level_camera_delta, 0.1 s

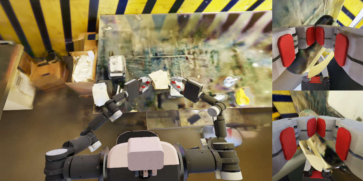R 293 1084 517, -60 46 65, 1 82 -57, 12. L 120 1089 515, 72 39 58, -1 -82 57, 12. Camera 1251, 0 93 36, 100 0 0

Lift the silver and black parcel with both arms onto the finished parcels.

R512500497500499500501 L512501496500502499499
